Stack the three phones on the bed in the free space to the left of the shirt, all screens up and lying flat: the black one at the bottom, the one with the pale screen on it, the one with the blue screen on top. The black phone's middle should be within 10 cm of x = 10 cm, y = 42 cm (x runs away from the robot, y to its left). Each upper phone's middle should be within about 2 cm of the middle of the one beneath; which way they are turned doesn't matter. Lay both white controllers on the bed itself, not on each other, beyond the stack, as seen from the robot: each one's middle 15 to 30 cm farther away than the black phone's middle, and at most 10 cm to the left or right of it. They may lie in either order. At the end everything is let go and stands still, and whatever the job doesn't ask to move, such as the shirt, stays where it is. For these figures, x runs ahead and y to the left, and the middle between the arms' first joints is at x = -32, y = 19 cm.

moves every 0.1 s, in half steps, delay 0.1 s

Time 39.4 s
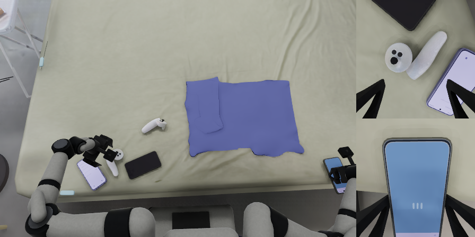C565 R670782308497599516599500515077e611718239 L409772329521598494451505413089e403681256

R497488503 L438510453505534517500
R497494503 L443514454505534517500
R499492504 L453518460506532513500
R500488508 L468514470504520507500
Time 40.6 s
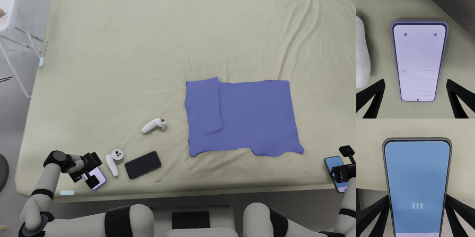C565 R669780308497599516599500516077e611718238 L392781315501600501421501439089e402679251

L498514501
L499514502
L499516502
L499516502
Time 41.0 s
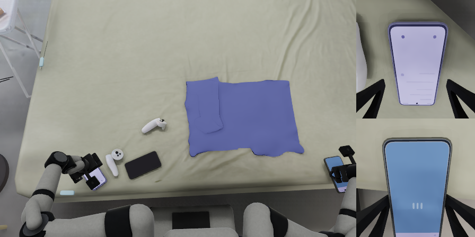C565 R669780308497599516599500516077e611717238 L391782315500600501420501439089e402680251

L499512502
L499506502
L499504502
L497504503
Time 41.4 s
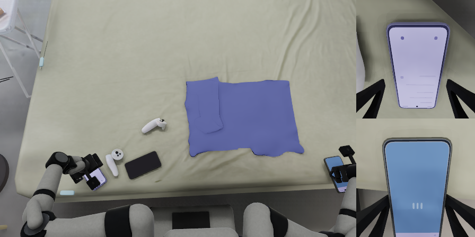C565 R669780308497599516599500516077e611717238 L392784315501600500420501439089e402681251

L499504502
hold
hold
hold
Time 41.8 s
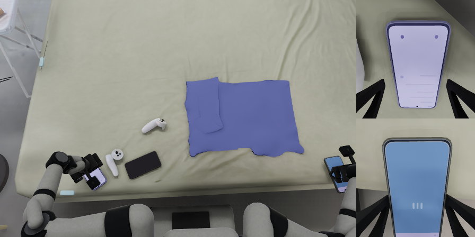C565 R669780308497599516599500516077e611717238 L391784315500600501420501440089e402682251

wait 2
L494508500
L491518498
L497522497
L503520497
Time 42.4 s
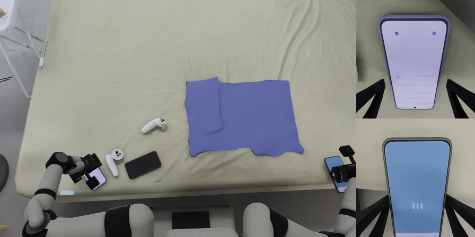C565 R669780308497599516599500516077e611717238 L390786315499600501420500440089e402683252

L504514499
L502510499
L502506501
hold
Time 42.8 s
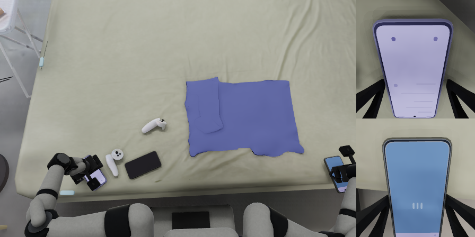C565 R669780308497599516599500516077e611717238 L390789315500600500420500440089e402685253

L501500502500500500471
L500500500500498500471
L500498500500498500484
L500500500500500500484
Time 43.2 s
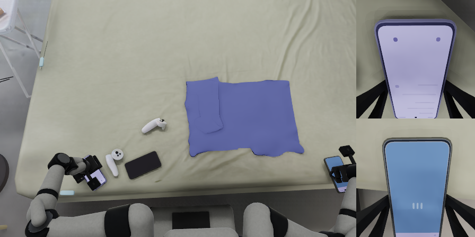C565 R669780308497599516599500516077e611717238 L390789315500600500420500440077e402685253

L500498500500500500484
L500500500
hold
L500494500
L500488500
L500470500
L498454501
L494426502
L494412502
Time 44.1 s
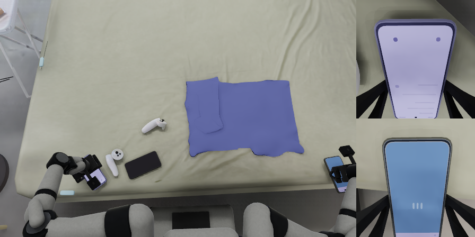C565 R669780308497599516599500516077e611717238 L391784315501600500421501439077e402682252

L494438502
L493474498
L502496493
L504500493
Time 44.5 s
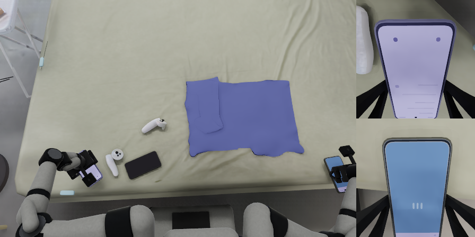C565 R669780308497599516599500516077e611717238 L390774317500600502421501439077e402676250

L502500493
L502500493
L501498496
hold
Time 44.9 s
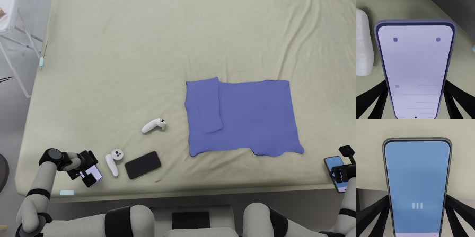C565 R669780308497599516599500516077e611717238 L390775316500600501420501439077e402676250

hold
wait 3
R483486513500494500490 L517490501500496500490
R467474524500488500490 L535480504500490500490
R452476537502482499490 L551482512502488501490
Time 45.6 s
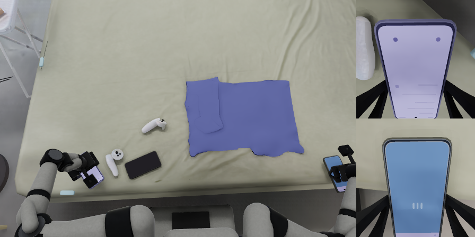C565 R667779310496599516598501518077e611717238 L393774314501600499421500438077e402675249

R447488538500484500490 L554482520505486503490
R440500536498484501490 L560486520504486501490
R440506536498484501490 L560494514502486501490
R439504541500484500490 L560494514502486501490
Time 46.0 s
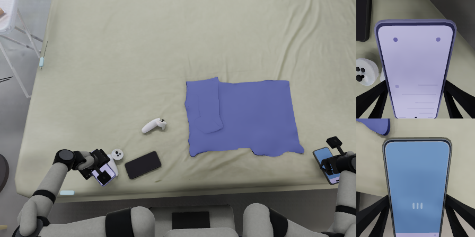C565 R656776318494599516595501530077e612716238 L406773316501600500428500431077e402671247

R443500542500484500490 L561494516502486501490
R446496543501484498490 L561494518502486501490
R446496543501484498490 L565494516502486501490
R442498544501482498490 L570496517502488499490
